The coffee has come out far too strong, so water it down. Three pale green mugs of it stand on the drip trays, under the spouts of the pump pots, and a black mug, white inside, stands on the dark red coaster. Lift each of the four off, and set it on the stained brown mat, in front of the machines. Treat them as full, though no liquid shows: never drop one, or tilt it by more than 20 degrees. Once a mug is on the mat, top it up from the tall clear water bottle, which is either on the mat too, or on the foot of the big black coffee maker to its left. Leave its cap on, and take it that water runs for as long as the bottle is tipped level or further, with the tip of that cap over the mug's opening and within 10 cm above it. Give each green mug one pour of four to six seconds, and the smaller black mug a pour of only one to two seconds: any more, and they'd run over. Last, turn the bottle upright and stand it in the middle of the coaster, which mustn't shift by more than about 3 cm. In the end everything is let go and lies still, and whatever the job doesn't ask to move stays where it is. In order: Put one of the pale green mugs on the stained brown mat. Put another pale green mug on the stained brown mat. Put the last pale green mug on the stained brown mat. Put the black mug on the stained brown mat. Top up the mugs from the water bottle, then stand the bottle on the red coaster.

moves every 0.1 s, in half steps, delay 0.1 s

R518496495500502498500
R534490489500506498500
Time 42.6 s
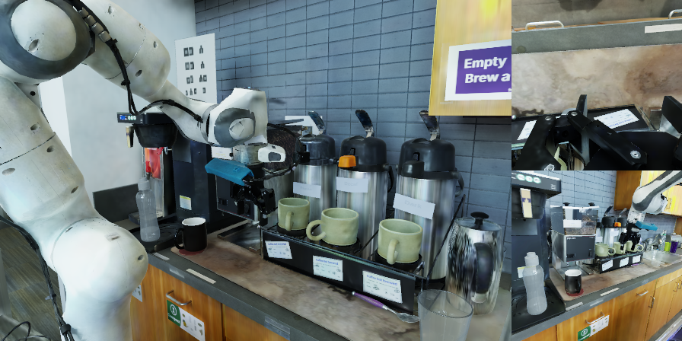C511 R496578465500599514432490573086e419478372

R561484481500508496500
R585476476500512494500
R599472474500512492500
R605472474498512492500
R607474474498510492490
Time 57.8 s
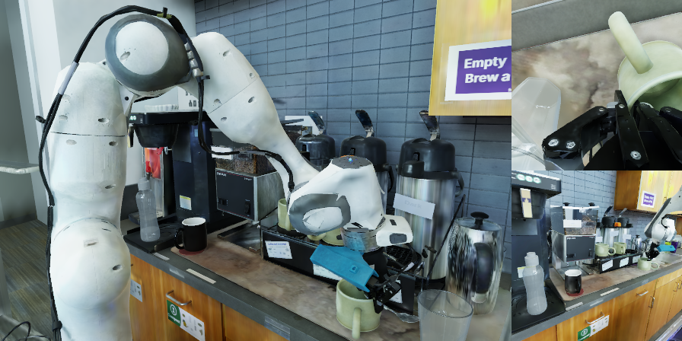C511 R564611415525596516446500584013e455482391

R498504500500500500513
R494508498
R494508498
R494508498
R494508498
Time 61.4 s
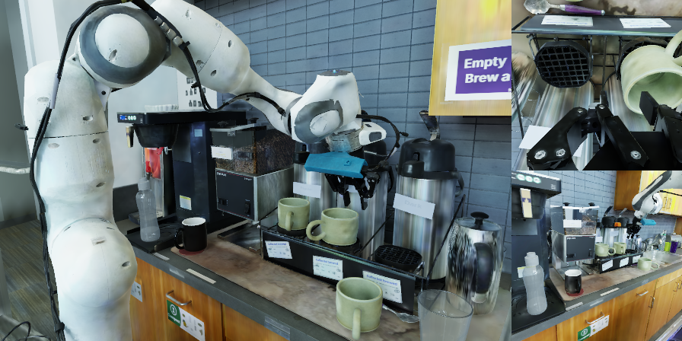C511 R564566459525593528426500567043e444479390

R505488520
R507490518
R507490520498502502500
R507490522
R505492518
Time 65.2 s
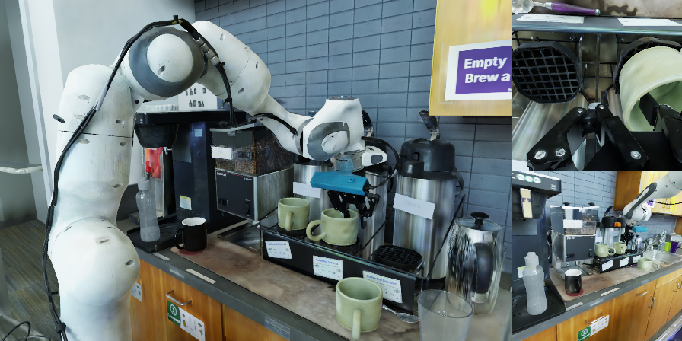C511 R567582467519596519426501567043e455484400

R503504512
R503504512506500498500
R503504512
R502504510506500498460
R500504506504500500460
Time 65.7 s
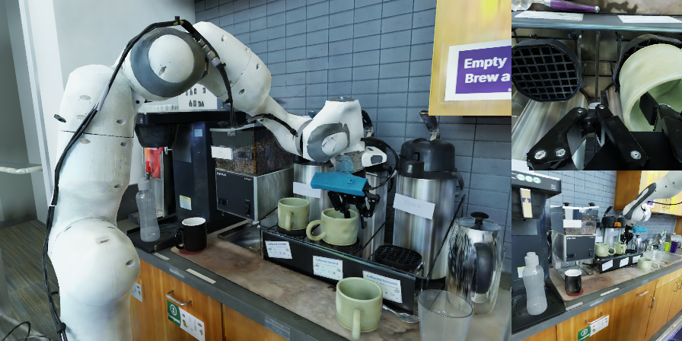C511 R567583468520596520426501567041e456484400

R500504500502500500460
R500502496500498500470
R500500496500498500479
R498500496500498500489
R498500496500498500491
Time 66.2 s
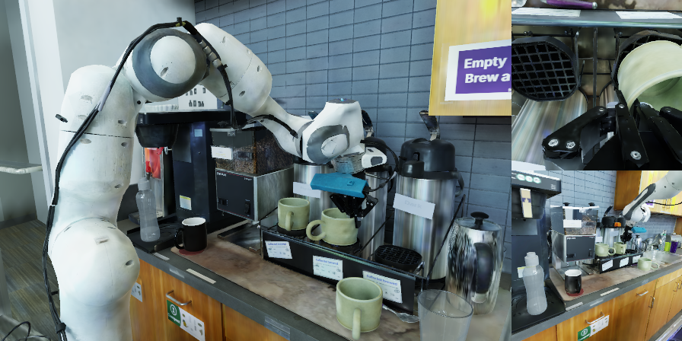C511 R567583469520596522426500568009e456484401

R498500496500500500492
R498500496500500500492
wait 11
R490482492
R483464483500498500492
R466458463500496500492
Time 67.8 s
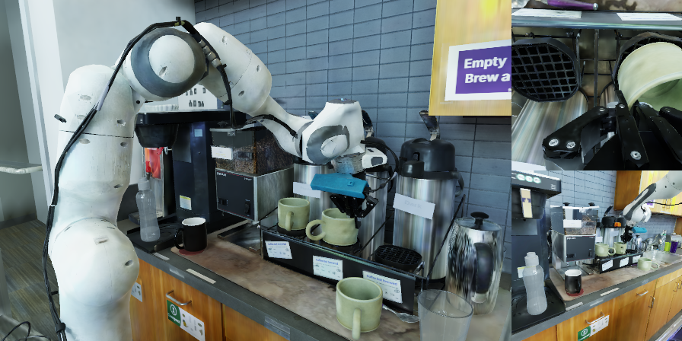C511 R567583468520596522426500567008e455484400

R450452444500494500492
R439454431500494500492
R431458423500494500492
R427466421500492500492
R425472421500492500492
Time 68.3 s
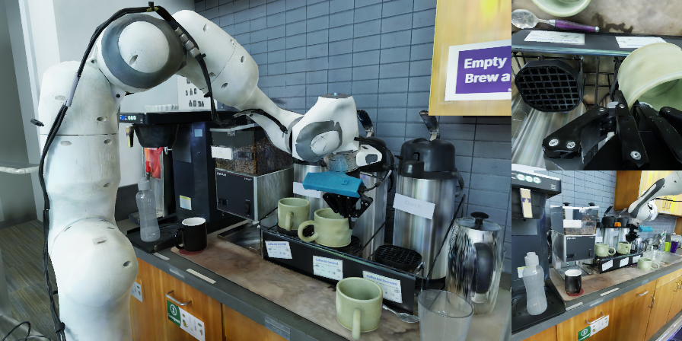C511 R558580457519596523424500564008e446480392

R425480425500488500492
R425486429500486500492
R432506451500478498492
R439524473502472498492
R456542496502474498492
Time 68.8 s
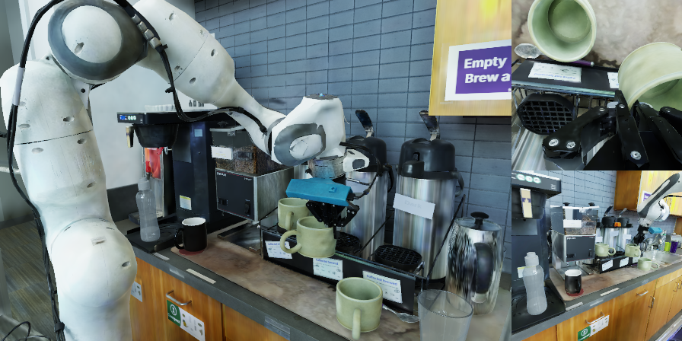C511 R546582446516596523418500557008e437477384

R474554511504480496492
R487554517504488496492
R499554522504492496492
R507548520
R511544520
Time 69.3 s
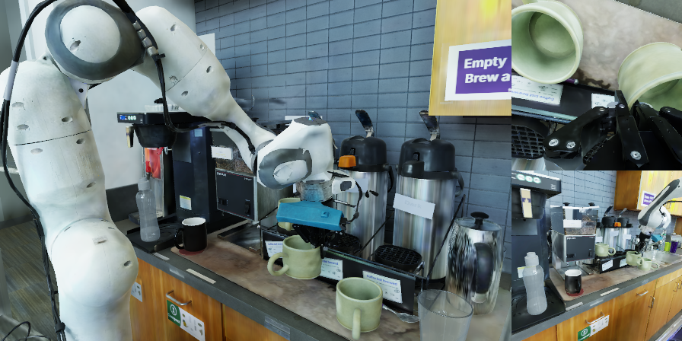C511 R538595445513596525412500547008e436477384

R515536519
R515532519
R517526519
R517520519
R519508517
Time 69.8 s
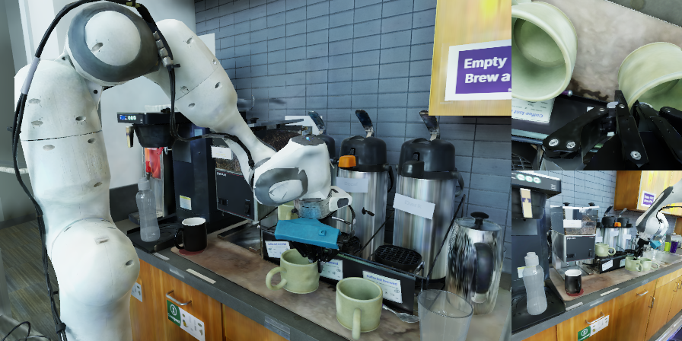C511 R537604446513596525411500546008e441478388

R519506517
R519504517502500498492
R517500517
R517500517
R519500517
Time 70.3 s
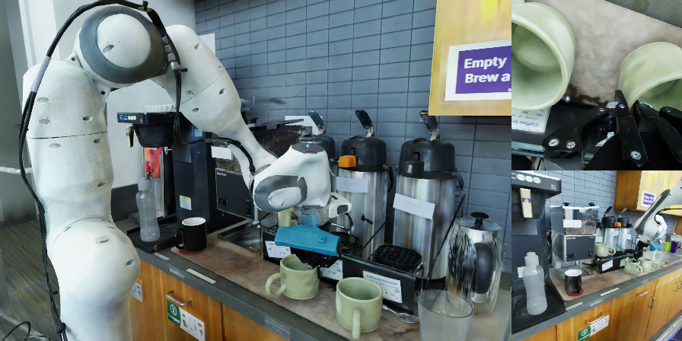C511 R537608446513596525411500546008e443479390

R519500517
R519500515
R519500515
R517500515
R517496517
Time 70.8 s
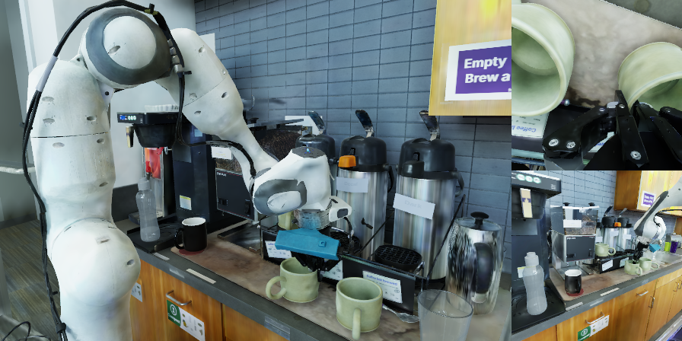C511 R537610446512596525411500546008e445479391

R517492517
R517488517
R519486517
R519486517
R517488515
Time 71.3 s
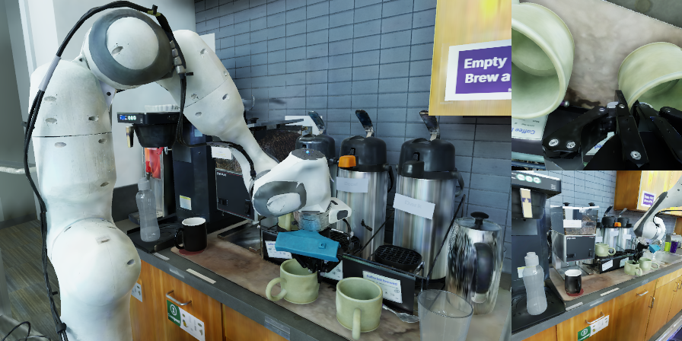C511 R537610447513596525411500546008e445479391

R515490513
R512494506
R506500502
hold
hold
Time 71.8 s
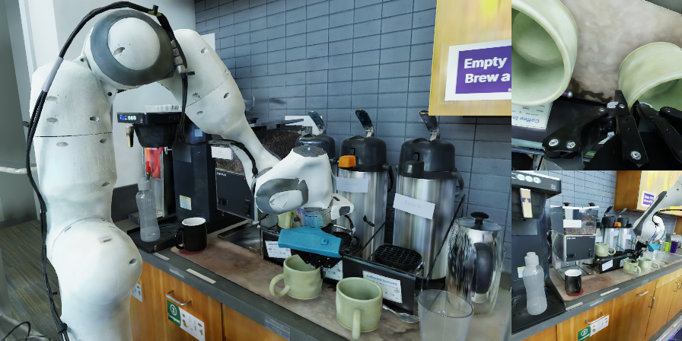C511 R540609448514596526411501547008e445479392

hold
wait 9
R498502500
R500506500
R500508500
R500510500
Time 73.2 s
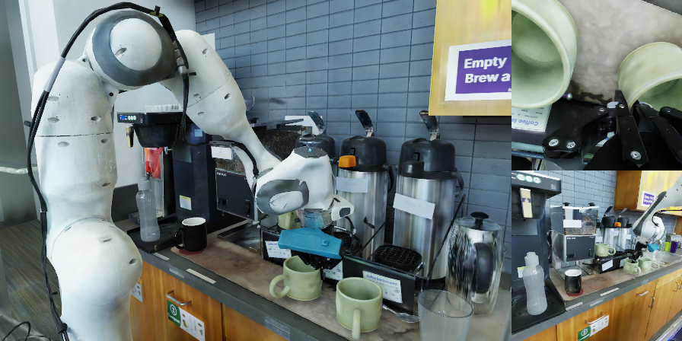C511 R540609448514596526411500546008e446479392

R500510500
R500510500
R500508500500500500523
R500508500500500500523
R500506500500500500522
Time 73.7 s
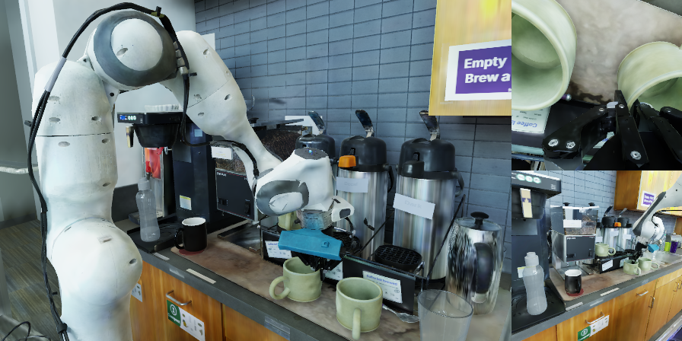C511 R539610448513596526411499546013e446480392

R500508498498498500513
R498508498
R498508498
R500508498
R500506498
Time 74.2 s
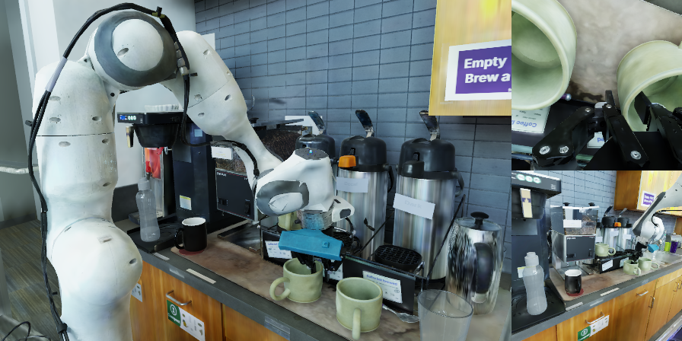C511 R539610448513596526411499546031e446480393

hold
hold
hold
hold
R500472496
R496448490
